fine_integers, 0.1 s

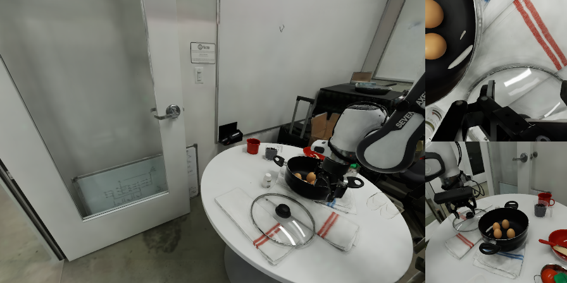R 493 63 129, 3 0 -100, -82 58 -2, 72. Camera 346 692 602, 71 -52 -47, -58 -81 2
49312,6257,12913,-14358,27686,-164,7196

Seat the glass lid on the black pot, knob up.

51035,9268,12430,-13489,28371,-1,7165
